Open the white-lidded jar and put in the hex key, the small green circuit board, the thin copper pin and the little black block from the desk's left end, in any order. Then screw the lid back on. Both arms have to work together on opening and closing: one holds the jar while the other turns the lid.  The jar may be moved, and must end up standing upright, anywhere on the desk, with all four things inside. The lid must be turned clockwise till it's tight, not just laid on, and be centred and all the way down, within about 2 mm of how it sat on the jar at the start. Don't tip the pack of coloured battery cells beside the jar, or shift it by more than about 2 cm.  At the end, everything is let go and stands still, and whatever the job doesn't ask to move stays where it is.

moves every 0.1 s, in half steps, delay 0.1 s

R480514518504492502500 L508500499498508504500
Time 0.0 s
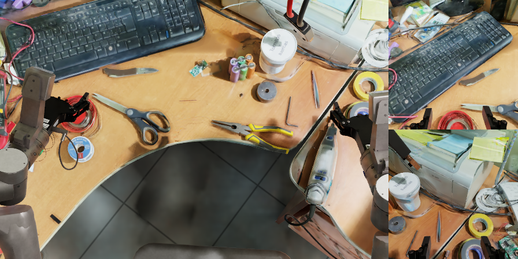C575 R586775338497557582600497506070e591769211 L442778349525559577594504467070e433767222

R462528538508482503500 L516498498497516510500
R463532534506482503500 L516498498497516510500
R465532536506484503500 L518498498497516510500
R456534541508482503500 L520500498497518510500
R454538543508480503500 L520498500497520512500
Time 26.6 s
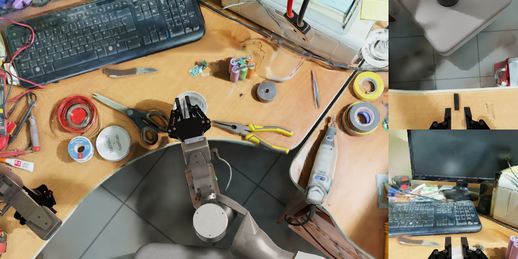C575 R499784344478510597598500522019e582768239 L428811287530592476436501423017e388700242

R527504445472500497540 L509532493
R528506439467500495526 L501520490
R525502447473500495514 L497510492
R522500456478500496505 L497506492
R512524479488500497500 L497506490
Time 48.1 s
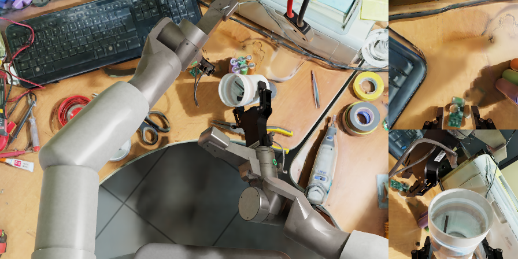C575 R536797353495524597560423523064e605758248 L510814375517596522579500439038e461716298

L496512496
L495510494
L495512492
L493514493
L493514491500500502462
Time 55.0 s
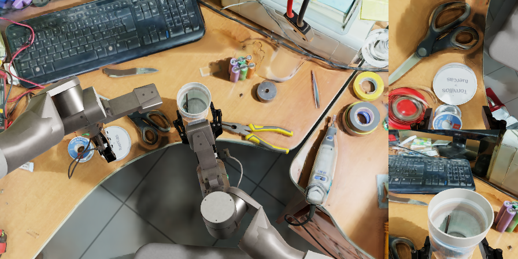C575 R505800344481538591597494523064e583768238 L457801326504600502541501409069e407690276

R494524497499502506490 L468510485498500504500
R494528497 L470510485498498504500e480518482
R494522497498500504490 L475508486e482520482
R494516497 L485506487498498500500
R498512496 L491502493
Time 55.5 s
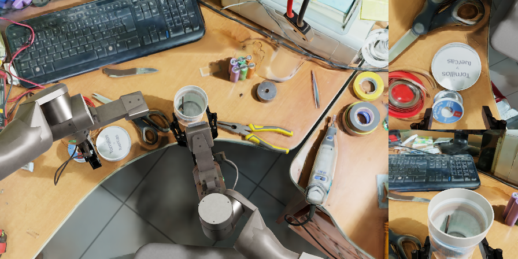C575 R503804344480537591598499522064e581769237 L449804323500600501541501409069e404692273

R500512498 L497502494
R498516498e503498510 L500500496
R500518498e503496512 L502500496
R502510500 L502500496
R502504500
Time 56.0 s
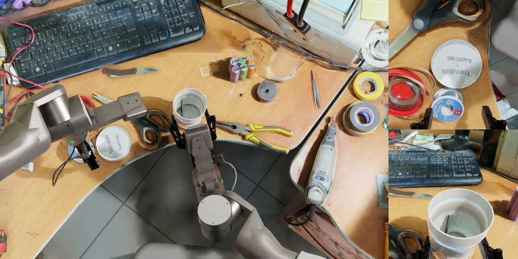C575 R503807343479538590597500522064e581769238 L448804323500600501541501409069e403692272

Le496510496
R502502500498500500514 Le496510496
R502502500498500500507
R502502500500500500505
hold
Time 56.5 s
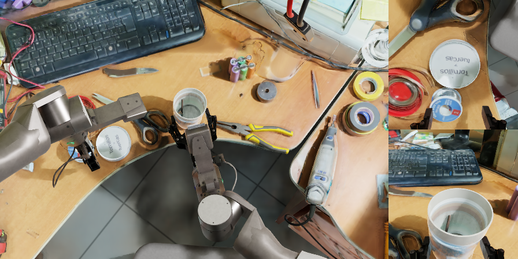C575 R503808343479538590598500522069e581769238 L448804322500600501541501409069e403693272

hold
hold
R498502504
R497502510
R497498508
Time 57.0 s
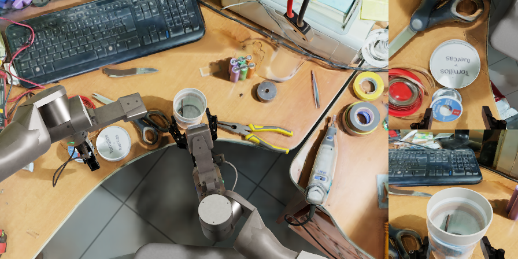C575 R503808344479538590597500522069e581769238 L448804322500600501541501409069e403693272

R500496504
hold
hold
L515524509498504500500
L532548517498508500500
L523538514
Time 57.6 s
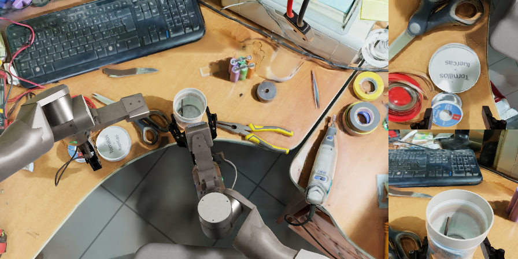C575 R503808344480538590597500522069e581768239 L450807323500600500540500408069e404695274

L513534507
L513542511
L519532510
L523516512
L519504512502500500495
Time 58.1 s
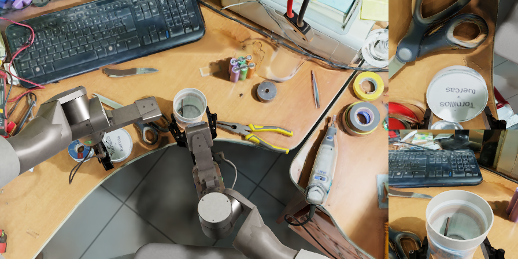C575 R503808344479538590598500522069e581768239 L455816325500600499538499408069e410699280

L511502509502500500495
L509500507502500500490
L511500509502500500495
L517480510502500500495
L523458512502498500495
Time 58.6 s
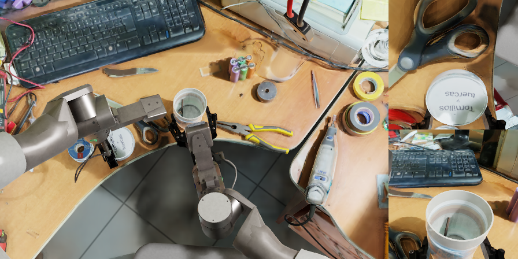C575 R503808344479538590598500522069e581768239 L457815326499600499539500408068e411700281

L531434513502488500505
L543422512502480498500
L550414515504476498500
L550412515502474500500e517464512
L560424516502472500500e541440528
